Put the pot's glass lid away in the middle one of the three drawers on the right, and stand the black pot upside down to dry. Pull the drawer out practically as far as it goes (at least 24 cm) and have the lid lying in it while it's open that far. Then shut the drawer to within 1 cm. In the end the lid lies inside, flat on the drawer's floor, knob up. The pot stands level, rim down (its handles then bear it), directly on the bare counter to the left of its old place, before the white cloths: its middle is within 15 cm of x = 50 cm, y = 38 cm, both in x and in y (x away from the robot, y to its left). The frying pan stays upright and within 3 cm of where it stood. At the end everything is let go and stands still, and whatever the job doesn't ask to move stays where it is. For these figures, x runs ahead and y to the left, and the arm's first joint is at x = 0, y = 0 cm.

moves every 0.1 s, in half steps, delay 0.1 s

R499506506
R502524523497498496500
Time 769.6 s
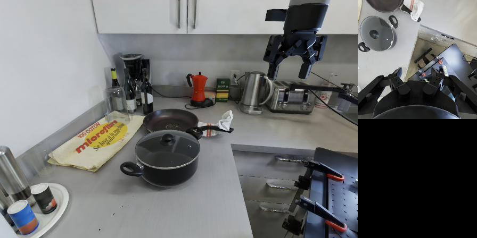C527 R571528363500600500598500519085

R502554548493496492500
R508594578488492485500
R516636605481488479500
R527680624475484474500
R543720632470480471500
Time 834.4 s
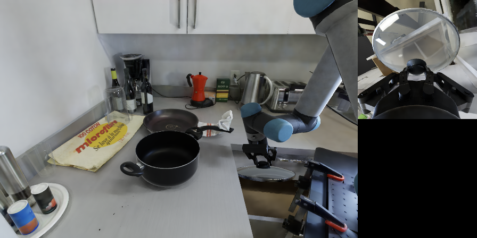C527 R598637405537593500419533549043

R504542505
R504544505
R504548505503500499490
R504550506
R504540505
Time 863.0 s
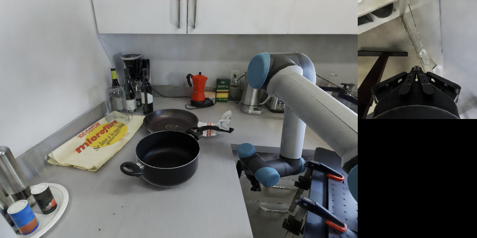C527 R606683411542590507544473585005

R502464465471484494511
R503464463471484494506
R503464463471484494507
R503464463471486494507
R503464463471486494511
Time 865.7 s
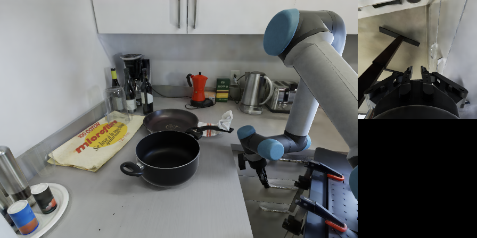C527 R605659400542589486527503596026

R481308472505494534500
R481302454508492538500
R480306438510492539500
R480314420511490539500
R478328406514488539500
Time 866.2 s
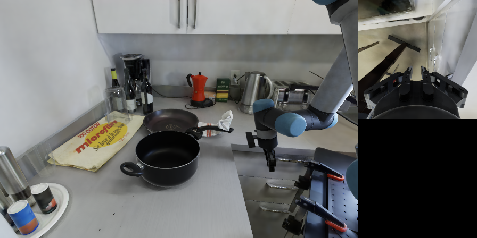C527 R602630396526596490523504597026

R477346394515488537500
R476368389516486535500
R475390386517486533500
R473414390516486531500
R474434397517488529500
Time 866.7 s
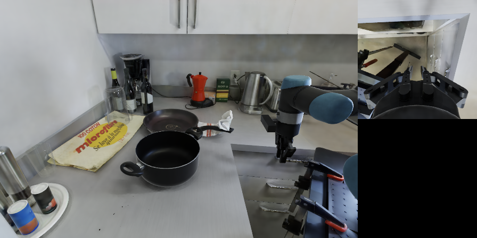C527 R599607381508600499516500599026

R476452407514488525500
R477468421513490522500
R481480436512492517500
R485488454507494513500
R489494470505496507500
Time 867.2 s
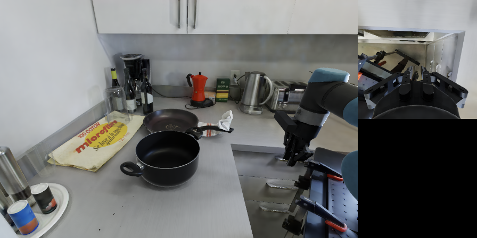C527 R595599368495600506511494599026

R493498483
R496500491
R498500495
hold
hold
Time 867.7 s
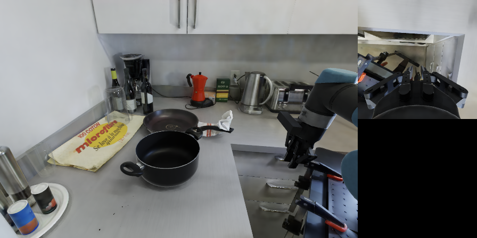C527 R594599365493599508510492599026

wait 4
R499500502
R496496507
R494490517497504496500
R487480529499506493500
R478472543499510488500
R469464556499512484500
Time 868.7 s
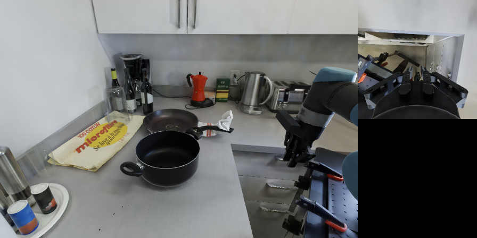C527 R594598366494600508510493599026

R455458567500514482500
R440454579504516479500
R421450585506518479500
R397450591512520477500
R374450593514522476500
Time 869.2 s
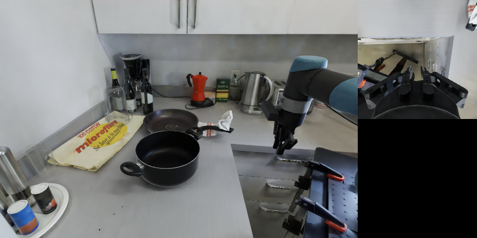C527 R586592376504600508517491598026

R347450588521524477500
R321454582525524477500
R295458568531524480500
R272462552535524484500
R251468531540522487500
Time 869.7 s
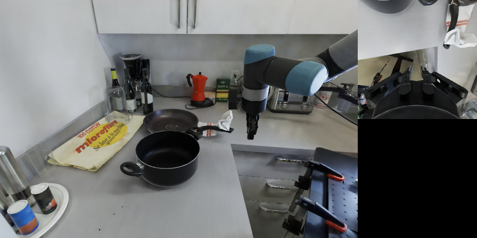C527 R564584389517597517527479594026

R233474505544522493500
R292482495536516496500
R285488473536514500500
R276492451538514504500
R257496426543512508500
